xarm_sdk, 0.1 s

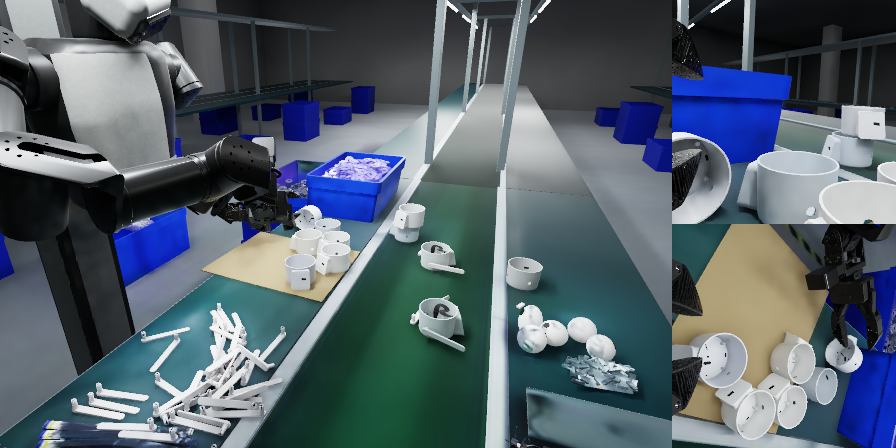R 331 100 218, -22 72 -66, 94 33 4, 32. L 211 529 112, 74 67 -8, -3 -9 -100, 56. Camera 730 -727 607, -27 88 -39, 96 29 -1
right.set_servo_cartesian([330.6, 99.6, 217.5, 176.7, -48.8, 111.7])
right.set_gripper_position(298)
left.set_servo_cartesian([211.3, 528.9, 111.8, -94.5, -2.8, -47.4])
left.set_gripper_position(511)

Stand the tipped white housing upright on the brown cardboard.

right.set_servo_cartesian([330.7, 99.6, 217.5, 176.7, -48.8, 111.7])
right.set_gripper_position(313)
left.set_servo_cartesian([212.0, 530.9, 100.6, -94.5, -2.8, -47.5])
left.set_gripper_position(309)
